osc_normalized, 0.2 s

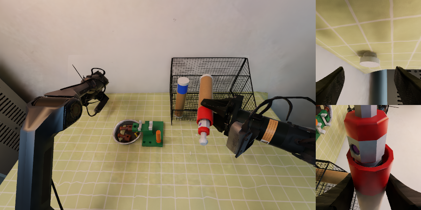R 274 -107 261, 62 77 -16, 4 18 98, 41. L 533 424 60, 25 67 -70, -96 28 -7, 66. Camera 20 22 548, 69 2 -73, 1 -100 -2

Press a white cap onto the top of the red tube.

[0.000, 0.000, 0.000, 0.000, 0.000, 0.000, 1.00, 0.011, 0.054, 0.002, 0.052, 0.030, -0.034, -0.32]
